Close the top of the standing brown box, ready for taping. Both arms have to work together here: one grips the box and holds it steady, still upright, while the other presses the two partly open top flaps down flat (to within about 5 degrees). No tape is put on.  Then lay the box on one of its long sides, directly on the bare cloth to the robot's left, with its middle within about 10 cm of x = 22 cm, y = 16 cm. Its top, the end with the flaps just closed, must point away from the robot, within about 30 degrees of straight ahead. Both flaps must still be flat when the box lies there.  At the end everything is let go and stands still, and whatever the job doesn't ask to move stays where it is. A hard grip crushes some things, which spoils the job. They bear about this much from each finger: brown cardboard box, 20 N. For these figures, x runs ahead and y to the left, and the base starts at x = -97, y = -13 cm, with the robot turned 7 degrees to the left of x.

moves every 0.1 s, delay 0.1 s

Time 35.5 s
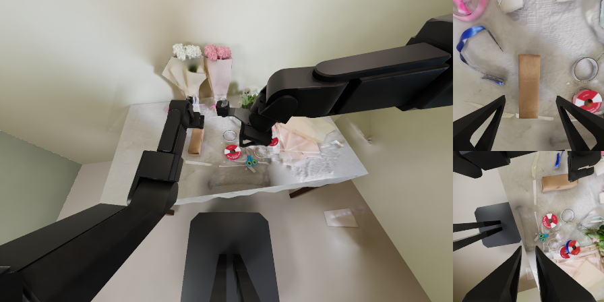C560 R514578306470595506518500598023e604511305 L460624360501596528600500496085e441595271

L506501500
L506501500
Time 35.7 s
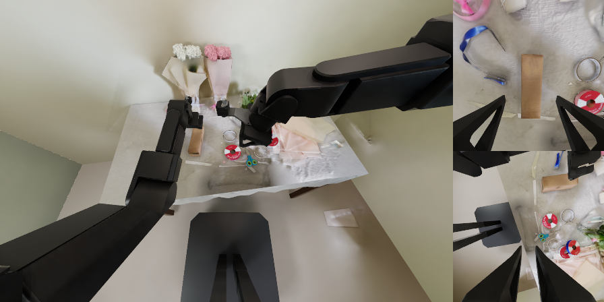C560 R514578306470595506518500598023e604511305 L460624360501596528600500496085e440595271

L505501500
L503500500
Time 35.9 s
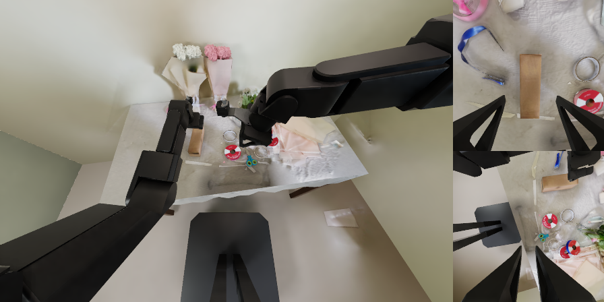C560 R514578306470595506518500598023e604511305 L460625360501596528600500495085e440595271

hold
hold
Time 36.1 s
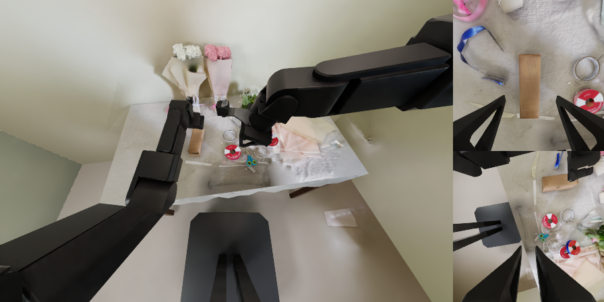C560 R514578306470595506518500598023e604511305 L461625360502596528600500495085e441595271

hold
hold
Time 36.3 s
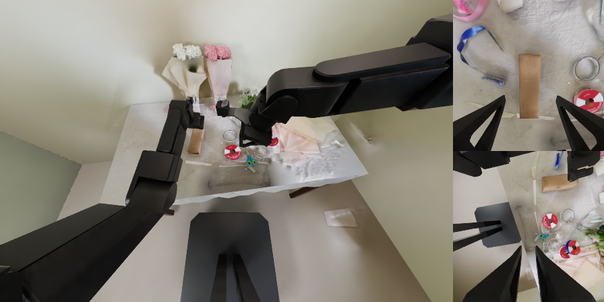C560 R514578306470595506518500598023e604511305 L461625360502596528600500495085e441595271

hold
hold
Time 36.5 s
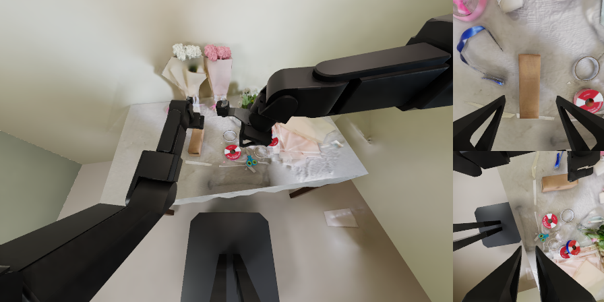C560 R514578306470595506518500598023e604511305 L461625360502596528600500495085e441595271

hold
hold
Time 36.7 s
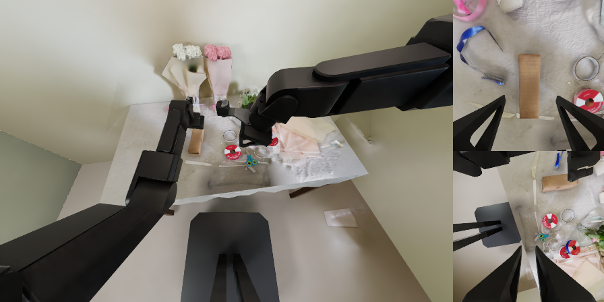C560 R514578306470595506518500598023e604511305 L461625360502596528600500495085e441595271

hold
hold
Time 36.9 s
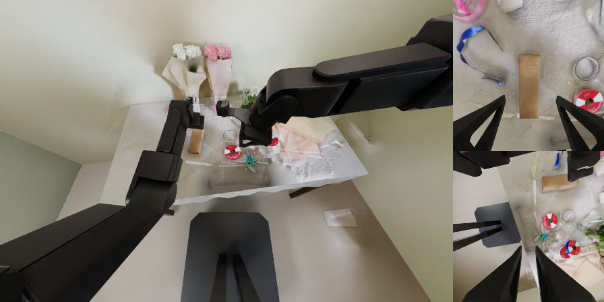C560 R514578306470595506518500598023e604511305 L461625360502596528600500495085e441595271

hold
hold
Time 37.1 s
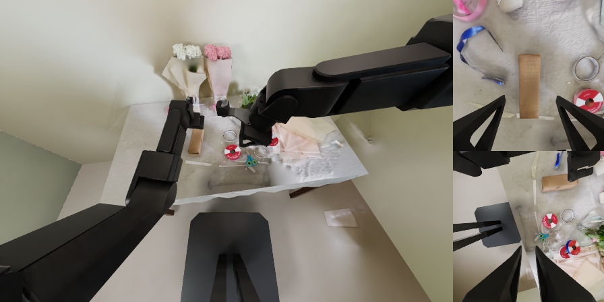C560 R514578306470595506518500598023e604511305 L461625360502596528600500495085e441595271

hold
hold
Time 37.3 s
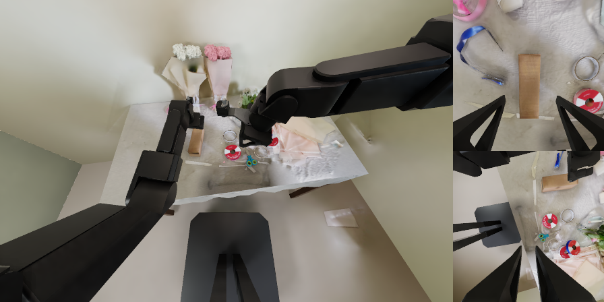C560 R514578306470595506518500598023e604511305 L461625360502596528600500495085e441595271

done
